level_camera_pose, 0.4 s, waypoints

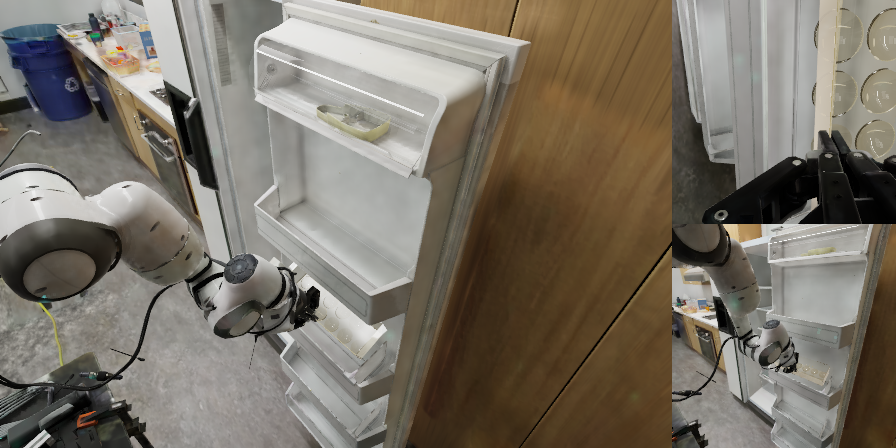R -62 856 634, 36 88 31, 63 -47 62, 2. Camera 974, 0 64 77, 100 0 0
R485714409536588531563453562002

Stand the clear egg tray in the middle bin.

R486722411531591527566459563000
